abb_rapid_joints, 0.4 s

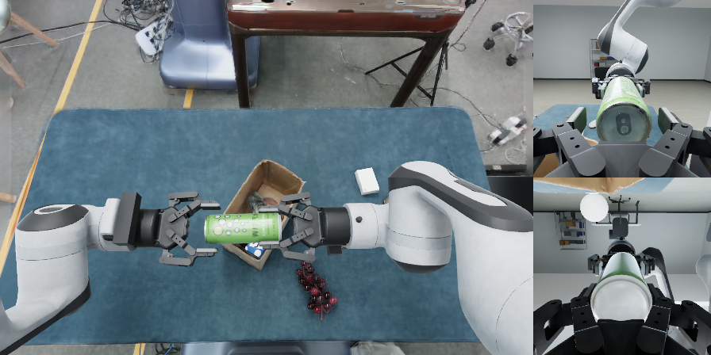R joints -10 4 6 -147 85 87 -16, 390 -16 289, -5 100 1, -100 -5 0, 54. L joints -27 2 42 -150 -79 83 106, 386 84 287, 3 -100 0, -100 -3 1, 80. Camera 245 -16 875, 39 0 -92, 3 -100 1
T_ROB_R: MoveAbsJ [-9.7,3.8,6.3,-147.3,84.6,87.0,-16.1], vmax, fine, tool0;
T_ROB_R: g_MoveTo 53.8;
T_ROB_L: MoveAbsJ [-27.4,1.7,41.5,-149.7,-79.2,83.2,106.4], vmax, fine, tool0;
T_ROB_L: g_MoveTo 79.8;

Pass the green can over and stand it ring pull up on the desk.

T_ROB_R: MoveAbsJ [-9.8,3.3,6.5,-147.4,84.4,87.1,-15.8], vmax, fine, tool0;
T_ROB_R: g_MoveTo 13.6;
T_ROB_L: MoveAbsJ [-27.8,0.5,41.3,-150.9,-80.7,84.6,106.7], vmax, fine, tool0;
T_ROB_L: g_MoveTo 22.6;
